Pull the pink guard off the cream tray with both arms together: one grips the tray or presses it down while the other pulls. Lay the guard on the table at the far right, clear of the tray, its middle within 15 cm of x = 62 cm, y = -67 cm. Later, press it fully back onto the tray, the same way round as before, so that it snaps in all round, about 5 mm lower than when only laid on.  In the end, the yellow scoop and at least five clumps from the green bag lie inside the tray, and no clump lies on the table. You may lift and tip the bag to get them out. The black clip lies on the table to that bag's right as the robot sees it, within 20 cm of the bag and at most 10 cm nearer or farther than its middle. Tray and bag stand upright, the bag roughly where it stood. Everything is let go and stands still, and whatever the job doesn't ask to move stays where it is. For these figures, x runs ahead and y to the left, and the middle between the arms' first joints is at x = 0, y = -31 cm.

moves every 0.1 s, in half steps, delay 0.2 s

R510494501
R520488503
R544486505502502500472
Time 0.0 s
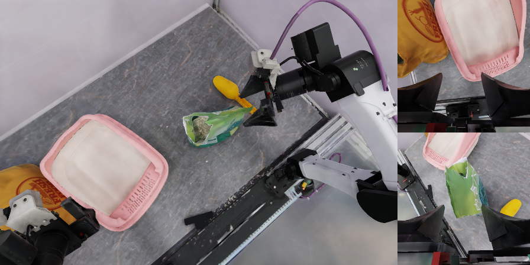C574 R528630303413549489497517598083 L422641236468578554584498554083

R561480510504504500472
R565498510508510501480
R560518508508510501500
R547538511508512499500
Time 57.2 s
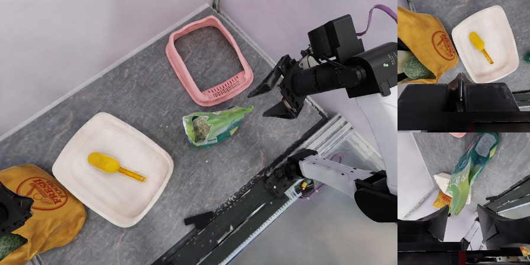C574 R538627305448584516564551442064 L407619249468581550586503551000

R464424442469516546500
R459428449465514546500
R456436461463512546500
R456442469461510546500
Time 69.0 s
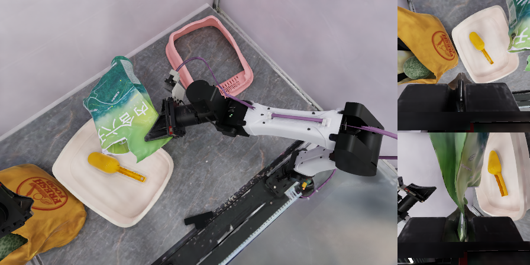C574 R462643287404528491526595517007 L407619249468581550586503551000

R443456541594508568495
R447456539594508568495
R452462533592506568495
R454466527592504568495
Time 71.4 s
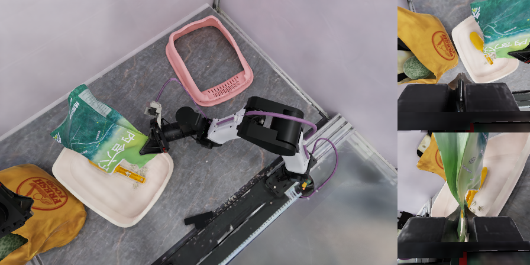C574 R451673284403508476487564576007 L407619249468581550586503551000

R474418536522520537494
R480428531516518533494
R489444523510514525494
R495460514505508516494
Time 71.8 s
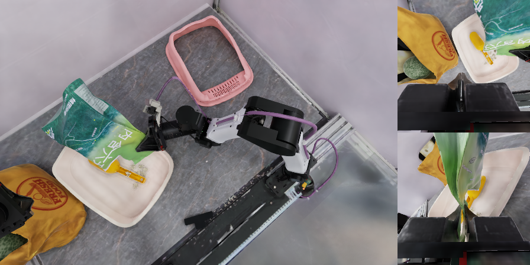C574 R448667287402500481484555582007 L407619249468581550586503551000

R498474506501504510494
R500482502500502506494
R500484498
R500486498
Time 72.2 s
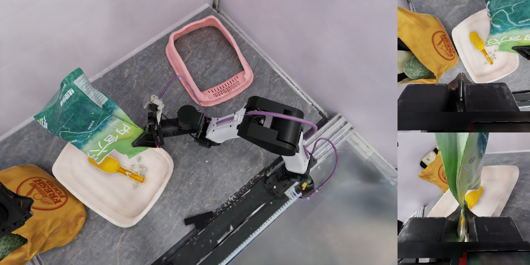C574 R447664290401495485485552584007 L407619249468581550586503551000

R502486496
R502486496
R502486496
R502486496
R502486496
R502486498
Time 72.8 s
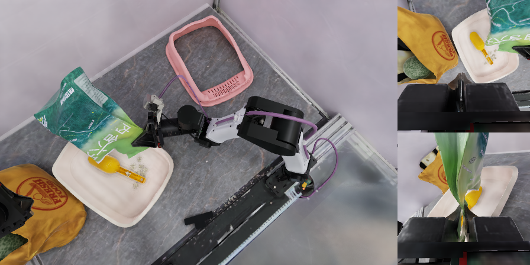C574 R447664289401495485485553584007 L407619249468581550586503551000

R502486498
R502488498
R502488498
R502488498
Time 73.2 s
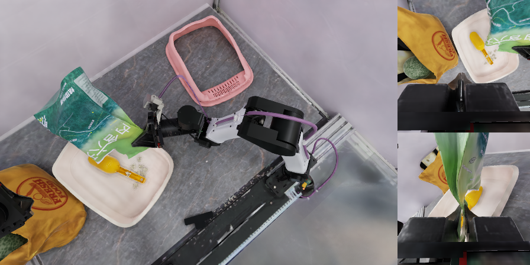C574 R447664289401495485485553583007 L407619249468581550586503551000

R506476502496502504494
R510466505490504503494
R519444509476508500494
R529434514464512496494
R539438518453516489494
R541452523445518483494
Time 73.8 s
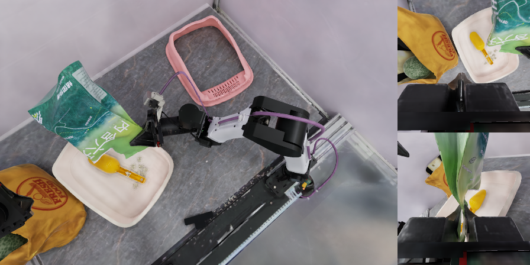C574 R448654289402490486483558580007 L407619249468581550586503551000

R540474529440520474494
R540494535436520468494
R542510539434522462494
R542518539434522460494
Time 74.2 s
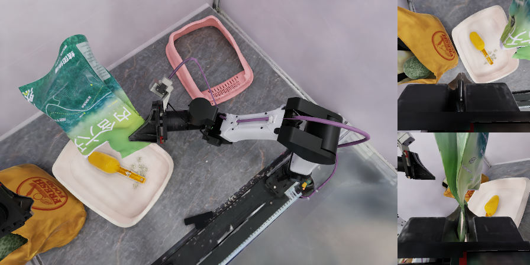C574 R454636289401487493485574566007 L407619249468581550586503551000

R546520535437520458494
R548520531436518460494
R552518529438516460494
R554518527440516460494
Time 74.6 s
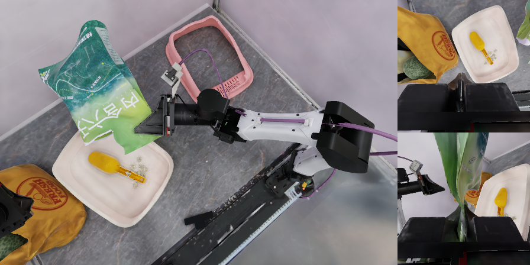C574 R461629292400497503498590543007 L407619249468581550586503551000

R556518526440516460494
R556514526440516462494
R556506526442516464494
R555496525442516466494
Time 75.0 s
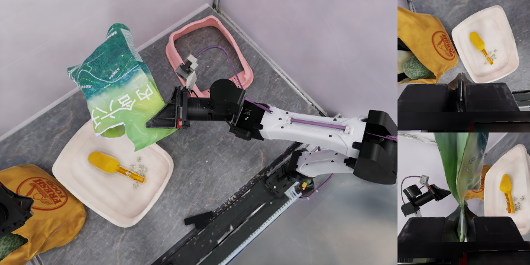C574 R472625294401513508514598513007 L407619249468581550586503551000

R557490524444514468494
R559486518444512470494
R561492512444510470494
R561498510442508468494
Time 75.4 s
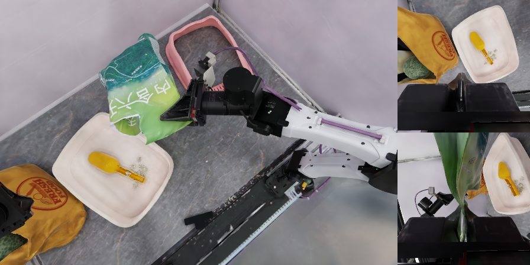C574 R480620297404524512523597489007 L407619249468581550586503551000

R562508508440508468494
R562516506438508466494
R564526504438508466494
R566530500436508466494
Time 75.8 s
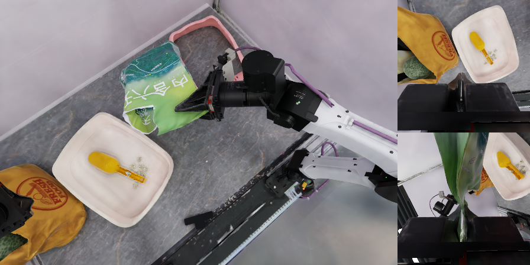C574 R490614299407534511529589466007 L407619249468581550586503551000

R568536498434508468494
R568540494432508470494
R569546492430508472494
R567552488428508473494
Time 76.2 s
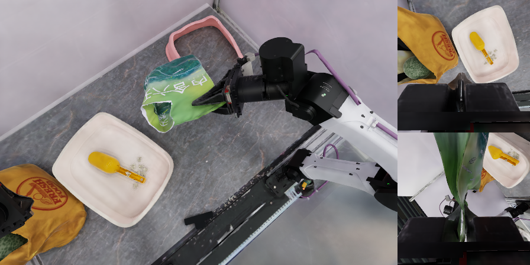C574 R500613301411545510532576444007 L407619249468581550586503551000

R563558484425508477494
R557560480427506479494
R544558477435502484494
R536562474437500486494
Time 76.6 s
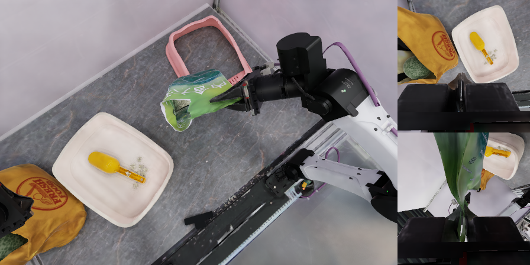C574 R510615302415551508530561426007 L407619249468581550586503551000

R528568474437498486494
R524572475437500486494
R522570475437500486494
R520568475439498488494
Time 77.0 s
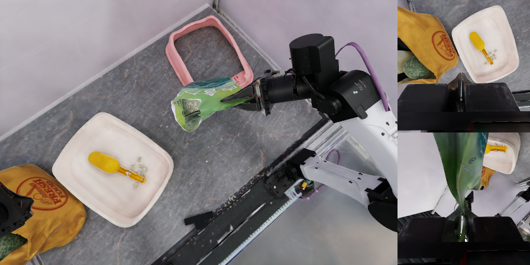C574 R515616302415552506526553419007 L407619249468581550586503551000

R516560475445496488494
R514558475444496490494
R514558475442498490494
R516560475440498492494
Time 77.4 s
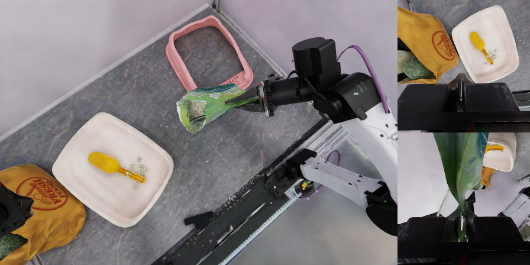C574 R517618302415553506524548416007 L407619249468581550586503551000

R512558475442496490494
R508554474446494491494
R504552472448492491494
R502550474450492491494
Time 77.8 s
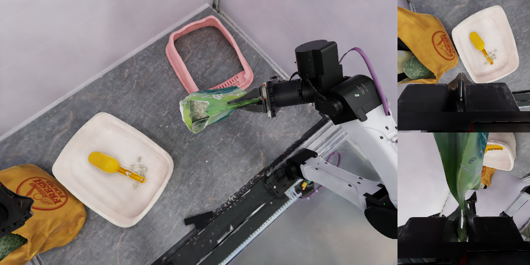C574 R519620302415553506522545413007 L407619249468581550586503551000

R502550474450492491494
R502550474450492491494
R502548476450494491494
R503540478456494491494
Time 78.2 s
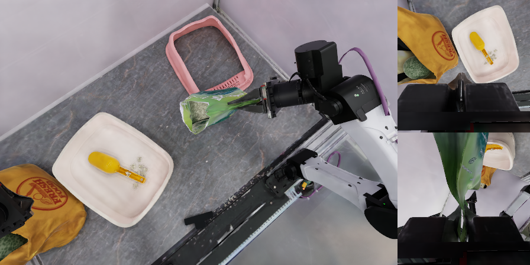C574 R519622302416554502524540411007 L407619249468581550586503551000

R506526476466496494494
R506510476478496497494
R505502478486498499494
R505502484490498499494
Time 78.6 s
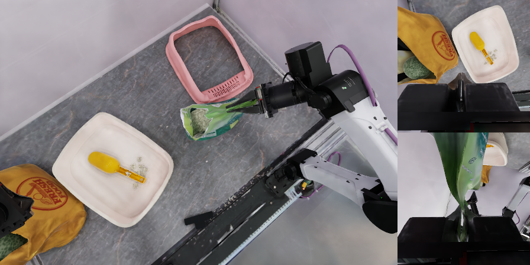C574 R519625301417556494525528407007 L407619249468581550586503551000

R503502490494500498494
R502502494
R502500496
hold
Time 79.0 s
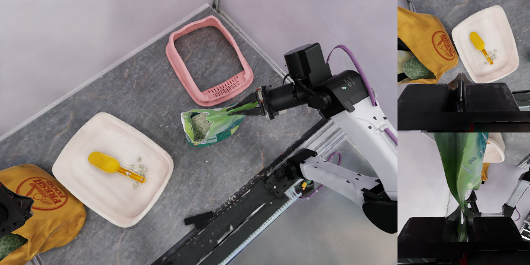C574 R519626299417556491526524406007 L407619249468581550586503551000

hold
hold
hold
hold
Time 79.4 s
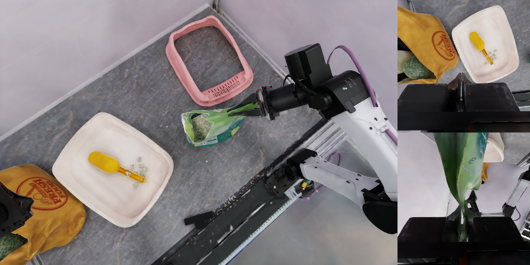C574 R519626299417556491526524406007 L407619249468581550586503551000

hold
R500510504
R501518508
R503534510
R501542510
R501542512506502498494
R501526514510502501494
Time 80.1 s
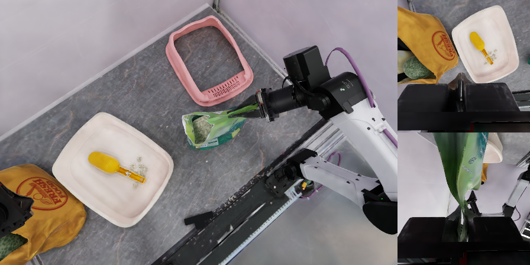C574 R520630298418557489526520406007 L407619249468581550586503551000

R501516516512502503494
R501514516512502503494
R501520516510502503494
R499522512510500501494
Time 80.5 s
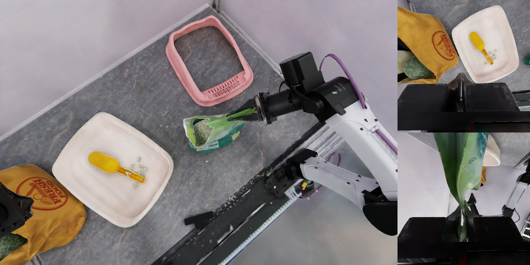C574 R520633298418557490526520406007 L407619249468581550586503551000

R499518512508500501494
R499516510510500501494
R501518512508500501494
R501518510508502501494
